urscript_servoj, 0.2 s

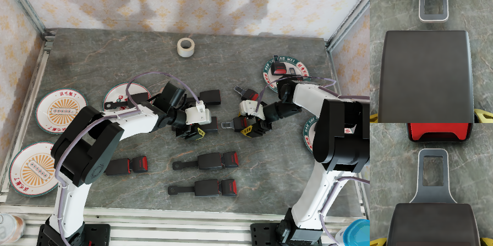R joints -4 122 75 -52 -44 -101, 353 -213 22, -5 70 -71, 100 5 -2, 53. L joints -32 127 76 -2 36 40, 350 -69 14, 4 -75 -66, -100 -5 0, 48. Camera 3 8 839, 40 -2 -92, -1 -100 2
servoj([-0.0777, 2.1233, 1.3138, -0.9004, -0.7654, -1.7559]) # right
rq_move(111) # right
servoj([-0.5667, 2.2171, 1.3232, -0.0428, 0.6246, 0.7065]) # left
rq_move(123) # left

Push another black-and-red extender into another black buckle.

servoj([-0.0769, 2.1196, 1.3201, -0.8957, -0.7654, -1.7540]) # right
rq_move(223) # right
servoj([-0.5661, 2.2164, 1.3203, -0.0486, 0.6277, 0.7078]) # left
rq_move(241) # left
